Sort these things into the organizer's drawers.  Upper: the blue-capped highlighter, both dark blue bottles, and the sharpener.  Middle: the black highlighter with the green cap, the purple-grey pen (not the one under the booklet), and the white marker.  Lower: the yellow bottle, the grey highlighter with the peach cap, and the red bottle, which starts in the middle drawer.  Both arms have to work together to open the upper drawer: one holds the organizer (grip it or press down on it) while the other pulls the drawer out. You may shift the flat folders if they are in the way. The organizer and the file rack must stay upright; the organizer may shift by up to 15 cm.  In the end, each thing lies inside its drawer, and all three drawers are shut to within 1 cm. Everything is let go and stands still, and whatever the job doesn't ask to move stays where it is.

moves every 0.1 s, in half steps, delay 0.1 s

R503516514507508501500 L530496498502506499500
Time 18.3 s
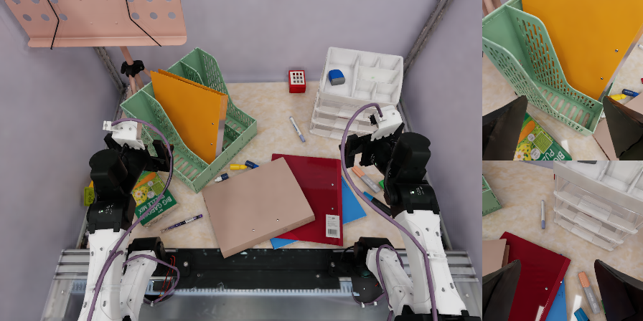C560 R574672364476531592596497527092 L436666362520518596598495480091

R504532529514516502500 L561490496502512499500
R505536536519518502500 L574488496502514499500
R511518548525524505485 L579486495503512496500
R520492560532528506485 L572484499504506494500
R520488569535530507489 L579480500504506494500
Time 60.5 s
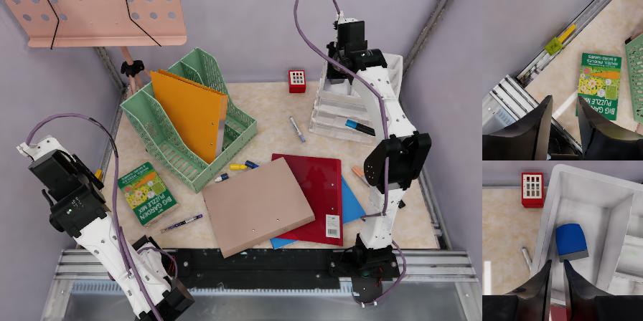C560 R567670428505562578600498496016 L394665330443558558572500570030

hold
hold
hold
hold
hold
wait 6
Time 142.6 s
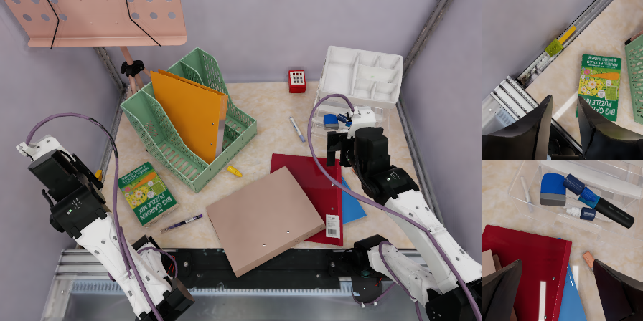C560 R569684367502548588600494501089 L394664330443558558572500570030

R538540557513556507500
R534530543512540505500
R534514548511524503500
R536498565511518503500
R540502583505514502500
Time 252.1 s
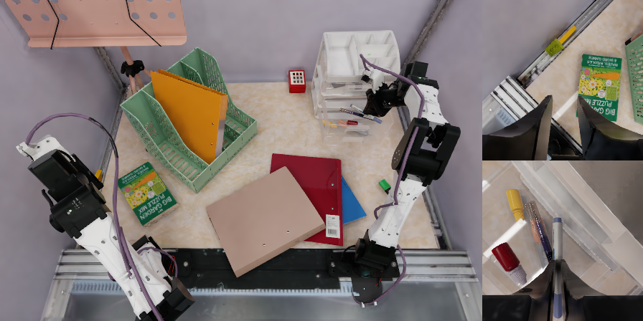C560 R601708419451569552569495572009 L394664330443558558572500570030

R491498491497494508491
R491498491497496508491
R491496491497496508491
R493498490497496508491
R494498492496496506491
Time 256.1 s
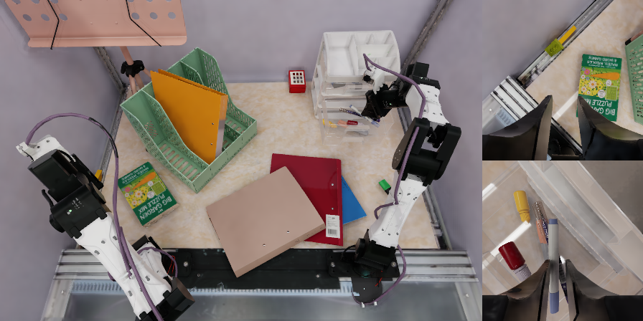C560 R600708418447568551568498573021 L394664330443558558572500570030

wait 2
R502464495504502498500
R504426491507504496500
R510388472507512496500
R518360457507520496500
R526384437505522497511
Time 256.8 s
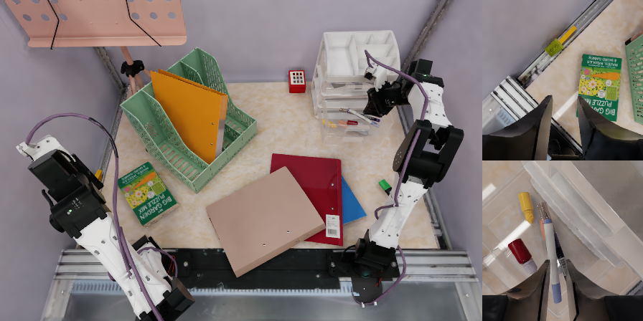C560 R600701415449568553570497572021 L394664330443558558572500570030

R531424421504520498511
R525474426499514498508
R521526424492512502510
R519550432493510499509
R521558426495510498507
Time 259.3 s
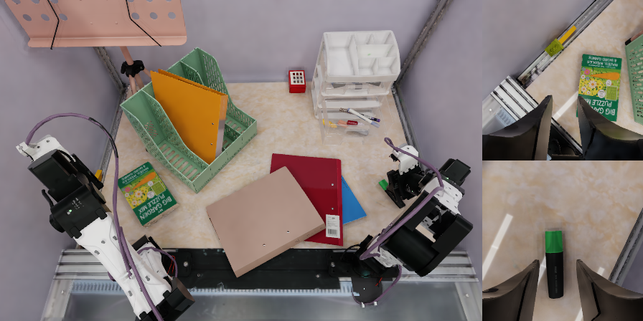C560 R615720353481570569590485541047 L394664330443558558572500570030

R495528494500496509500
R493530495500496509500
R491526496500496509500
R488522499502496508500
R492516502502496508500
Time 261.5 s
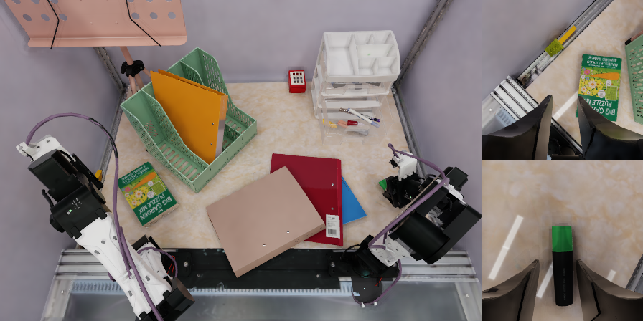C560 R614728351474570566591494542047 L394664330443558558572500570030

R514502509498500501500
R514500511498500501500
R515500512
R518498513498500501500
R519496515
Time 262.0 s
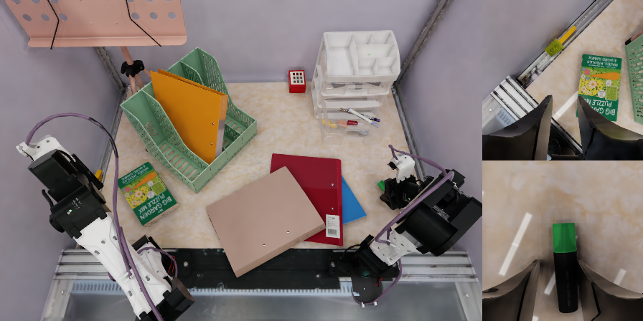C560 R613732350471571563591500542047 L394664330443558558572500570030

R519496515499500498500
R514496511
R514496509
R512496505496502497464
R513496504496502497464
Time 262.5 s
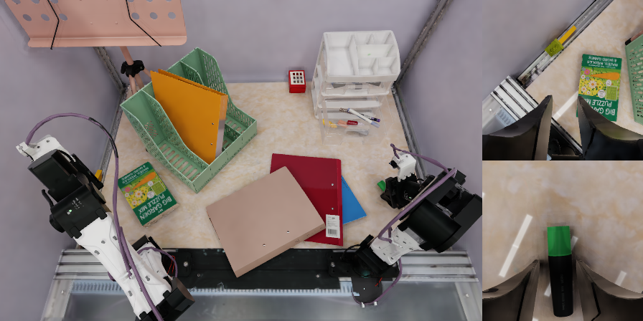C560 R614732351470571564590500543043 L394664330443558558572500570030

R511496503496502497473
R511496503496502497485
R510496502496502497485
R507498501496500497485
R504498500
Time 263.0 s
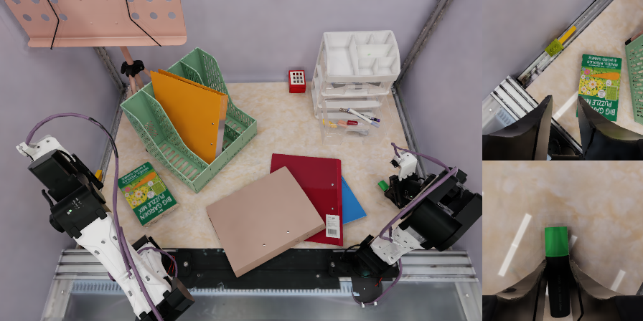C560 R615732352471571564591499542027 L394664330443558558572500570030

hold
hold
hold
hold
hold
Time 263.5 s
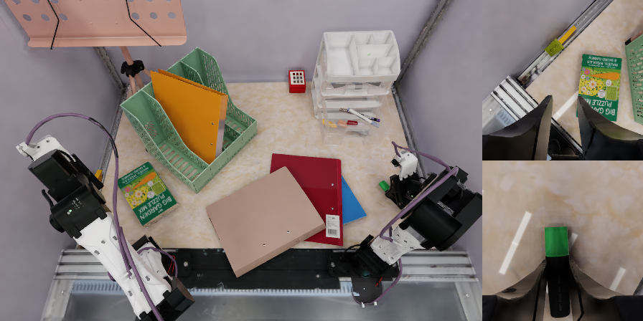C560 R615732351471572563591500542027 L394664330443558558572500570030

R496468513508496494490
R490436525513494486490
R486400548515488486490
R483374567516484487490
R482372579509484495490
R474386576500486504490
R466396574494488510490
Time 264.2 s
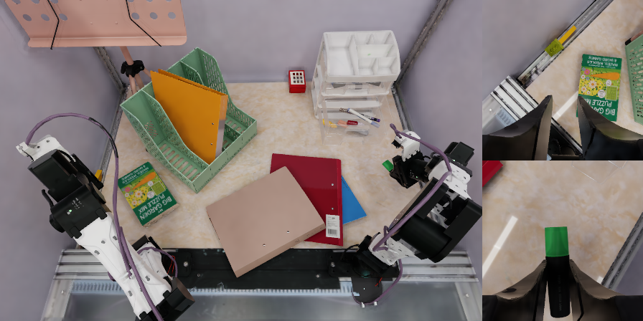C560 R615712364471568567586487550027 L394664330443558558572500570030

R463406573490490512490
R464414575491490509490
R465416576493490508490
R470438576494490505490
R474458576493492504490
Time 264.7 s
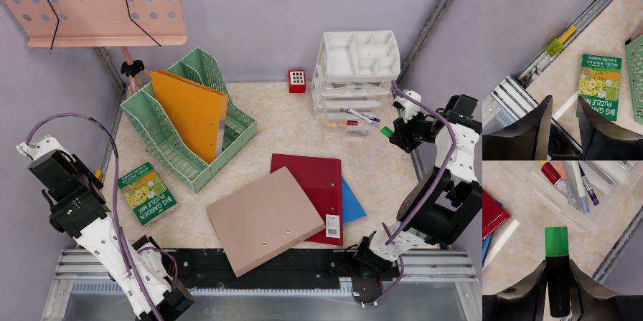C560 R610691382463567564580488559027 L394664330443558558572500570030

R477478573491494505490
R478498575490494503490
R480508580494494501490
R482516583496492500490
R485530580497492499490
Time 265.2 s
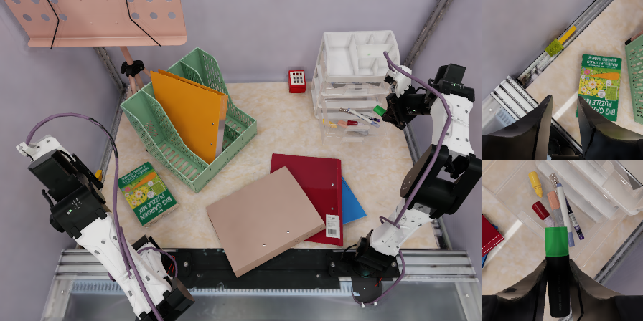C560 R606688398458569560576491564027 L394664330443558558572500570030

R488538581499492498490
R488544576501492497490
R492528558505494497490
R494528550505496497490
R498526539505498497490
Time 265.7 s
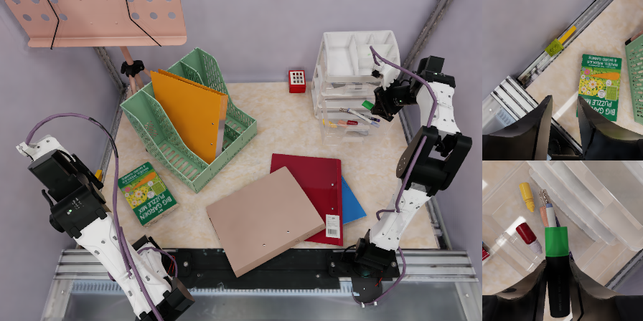C560 R603697411454571554572494569027 L394664330443558558572500570030

R498528544505498497490
R496524536
R498524526502498499490
R499516521
R500514518504500498490
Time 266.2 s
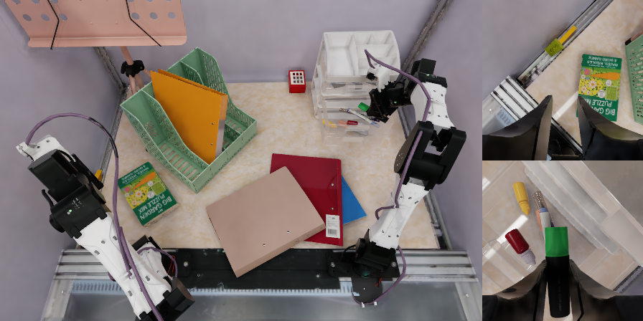C560 R603703414453572552572496570027 L394664330443558558572500570030

R501514515502500499490
R500516513
R500518513500500500490
R500518513
R499518512500500500490
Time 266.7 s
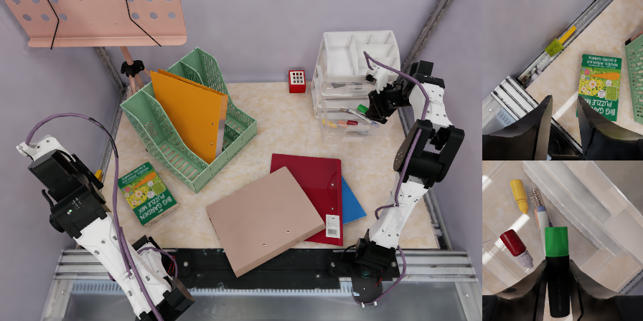C560 R603707415453572550572498570027 L394664330443558558572500570030

R499512512
R499506512
R499500512
R499496512
R499496512
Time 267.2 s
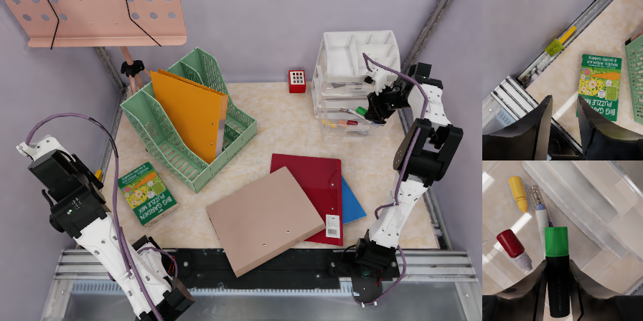C560 R603709415452573549572500570027 L394664330443558558572500570030

R499496512
R499496512
R499498507
R500500504
hold
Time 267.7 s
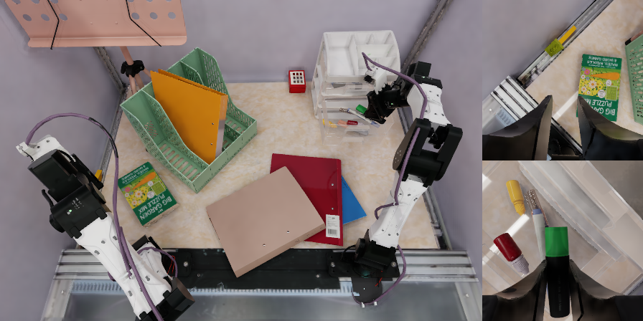C560 R603708416453572551572498570027 L394664330443558558572500570030

hold
hold
R499502498500500500514
R499502498500500500513
R499502498500500500512
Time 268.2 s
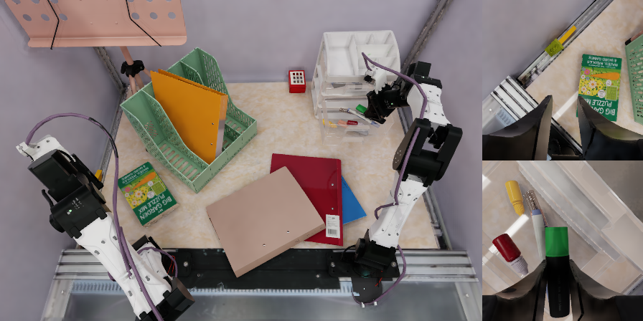C560 R603708417453572551572497570033 L394664330443558558572500570030

hold
R498502496
R498502496
R498502496
R498502496
R498502496
R498502496
R498502496
R498502496
R498502496
R498502496
R498502496
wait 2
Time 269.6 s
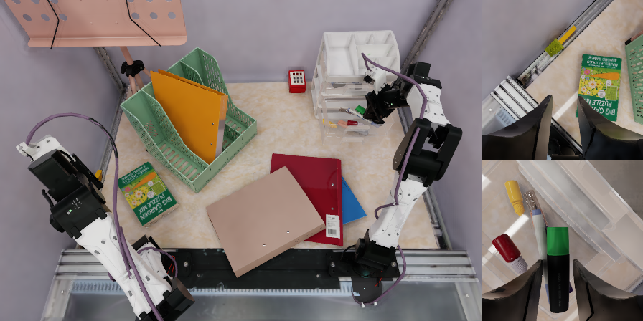C560 R603709416453572551572497570039 L394664330443558558572500570030

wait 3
R500468500506498495500
R499438503512496492500
R484418499513484482500
R472398499513474473500
R456396498509464466491
R448410491503458462491
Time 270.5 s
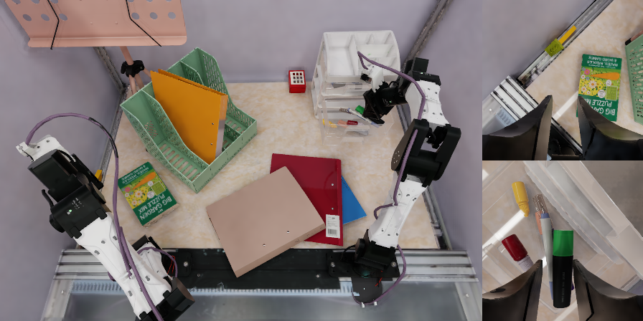C560 R600703417454574549567493574038 L394664330443558558572500570030

R450448474491456462493
R458484463483456462500
R472522458476456463500
R480548461471460465500
R490550467475468473500
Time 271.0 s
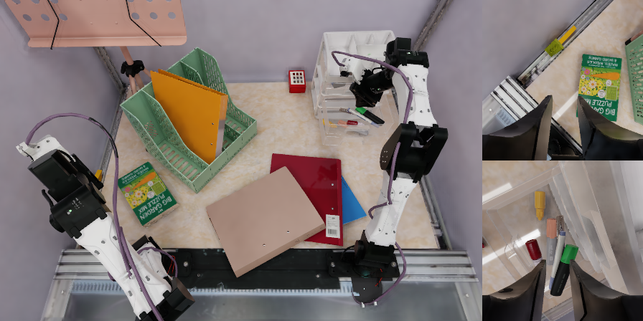C560 R589693415460584537543482589031 L394664330443558558572500570030

R499542476480474479500
R504528482487480484500
R506522490489484488500
R502520495491486491500
R498522496491488491500
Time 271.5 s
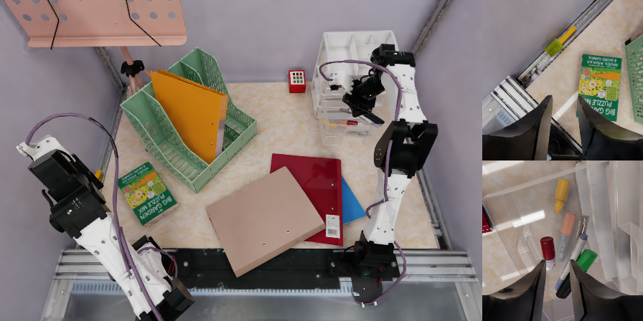C560 R587700411465591522529488595031 L394664330443558558572500570030

R498524496492488493500
R500522496492488493500
R500520496493490495500
R503516496493492495500
R502510499494494496500
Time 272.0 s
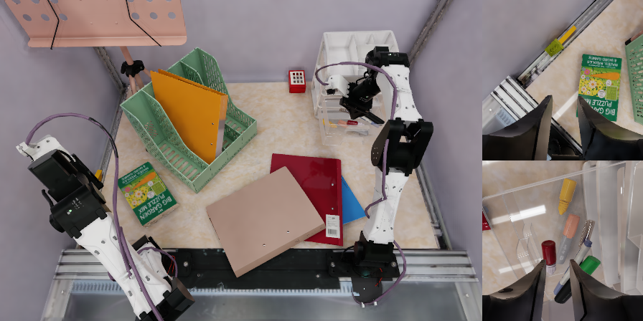C560 R586703410467593518525490596031 L394664330443558558572500570030

R504508498495496498500
R503506501
R504504498
hold
hold
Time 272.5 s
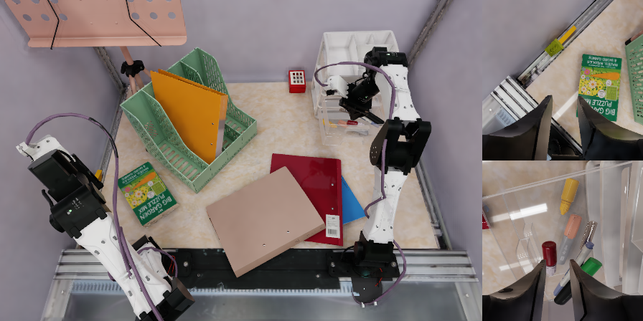C560 R586704410468593516523492597031 L394664330443558558572500570030

hold
hold
hold
hold
hold
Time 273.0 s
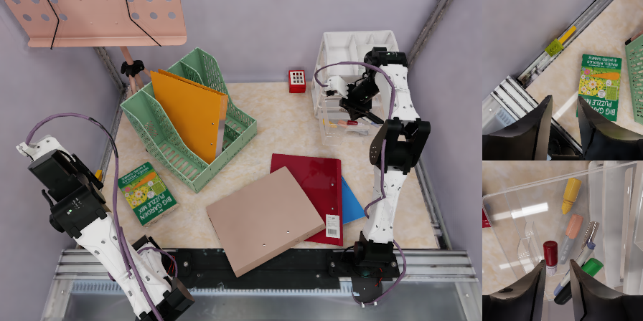C560 R586704410468594515522492597031 L394664330443558558572500570030

R503506501500498500500
R504512498499494498500
R503516496497492499500
R502518495497494499500
R502522495494496501500
R499526494494498501500
R499526494492498502500
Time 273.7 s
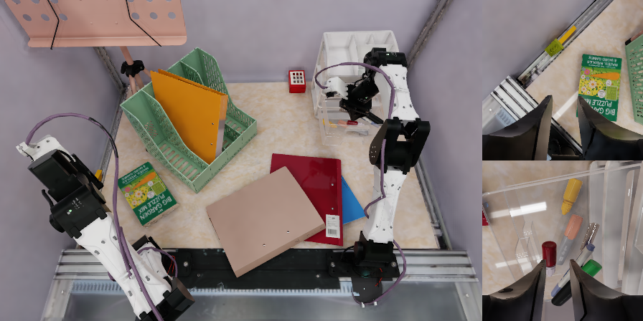C560 R587706410468594514519492598031 L394664330443558558572500570030

R499526494494498501500
R499526494494500501500
R499520494494500501500
R499524494492500502500
R501530493492500502500
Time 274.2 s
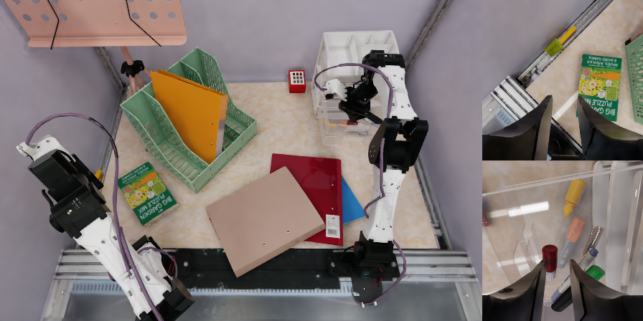C560 R587708410468594512518494598031 L394664330443558558572500570030

R499526494492500502500
R500522496494500501500
R500526496494500501500
R499526498494500501500
R499520498
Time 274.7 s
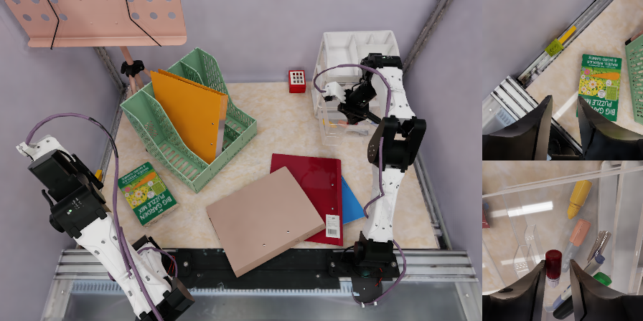C560 R586711409467594508518498598031 L394664330443558558572500570030

R499510498
R502504499
hold
R502504499500500500476
R499504498500500500476
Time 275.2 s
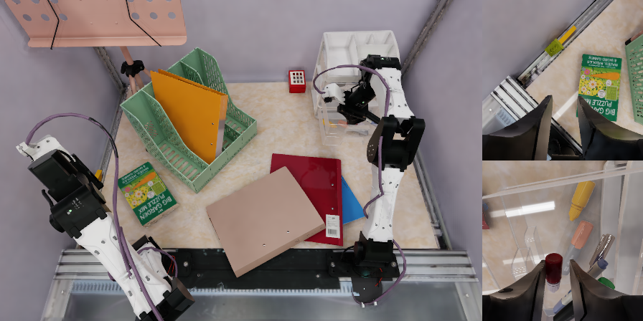C560 R586713409467594507518499598027 L394664330443558558572500570030

R499504498500500500483
R499504498498500501487
R500504496498500501487
R500504496498500501487
R499504498
R500504496
R500504496
R500504496
R500500500
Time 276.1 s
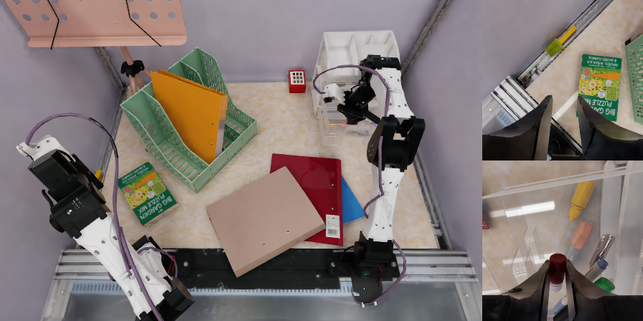C560 R586713409467594507518499598020 L394664330443558558572500570030

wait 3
R501490502504500500490
R501480502506500499490
R499464503511500499490
R501448502512500498490
R501450502512500498490
R501450502512500498490
R501450502512500498490
R499450503512500498490
R499450503512500498490
R501454502512500498490
R501468502509500500490
R501488502
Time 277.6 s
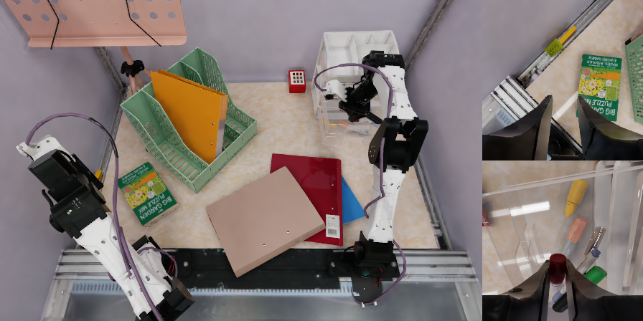C560 R587707410468594512518493598020 L394664330443558558572500570030

R500510500
R500518500
R500518500
R500518500
R500518500
R500518500
R499518498
R499516498
R499510498
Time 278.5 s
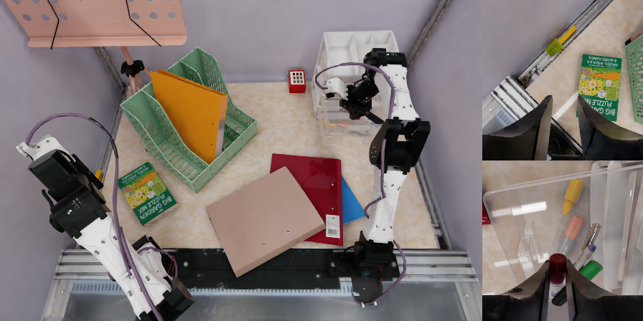C560 R587706410468594513518492598020 L394664330443558558572500570030

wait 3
R494464505511502499490
R489428510521502498490
R481394498530502498490
R475360486542502499490
R466362457546502499490
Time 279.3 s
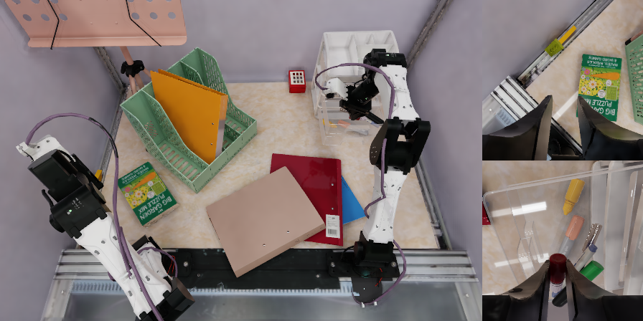C560 R586704409468594515518491598020 L394664330443558558572500570030

R459378442546502499490
R465416455538502500490
R469460466534502500490
R474498471530502501490
R473518460526502502490
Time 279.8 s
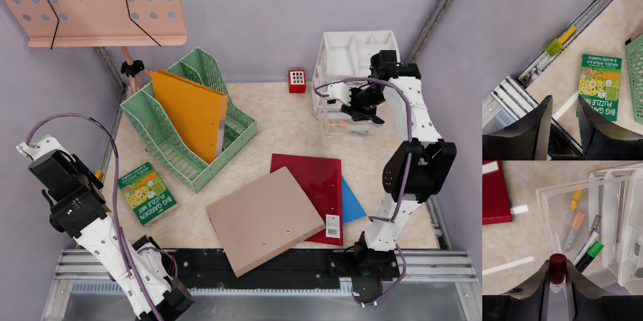C560 R582692396468590529517475595020 L394664330443558558572500570030

R471516465530502502490
R473512482538502503490
R475516490538500503490
R478530514535500502490
R480540535535500502490
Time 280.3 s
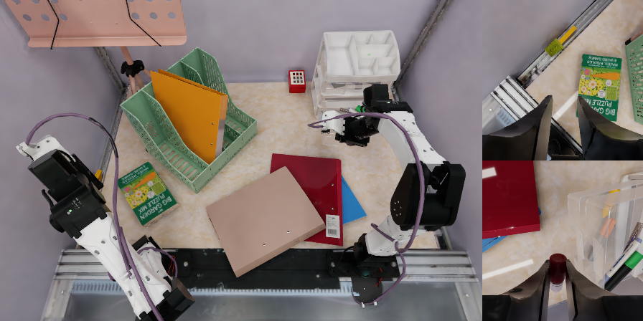C560 R578704382468589533517471594020 L394664330443558558572500570030

R480536549533500503490
R485512553531500504490
R487484558527500504490
R490472582522502504490
R491476597515502503490
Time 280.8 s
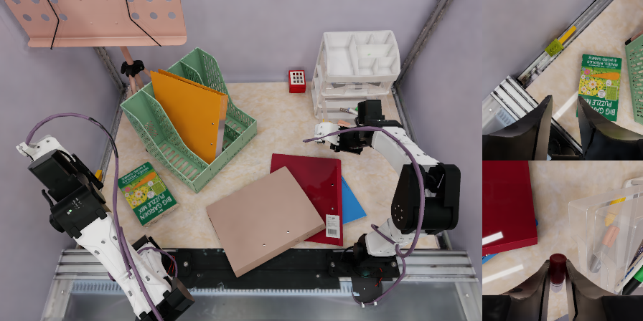C560 R577713385468585541517462591020 L394664330443558558572500570030

R493472618513502504490
R495460631518502504490
R496456628518502504490
R498456623515502503490
R495458595515500503490
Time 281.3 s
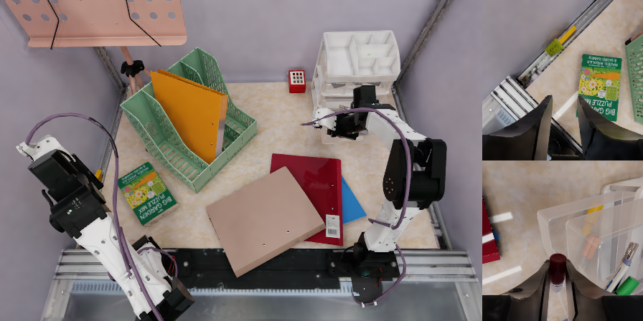C560 R577716401468585541517463591020 L394664330443558558572500570030

R495458590515500503490
R496458579514500502490
R494458584514500502490
R494458571515500503490
R494458562515500503490
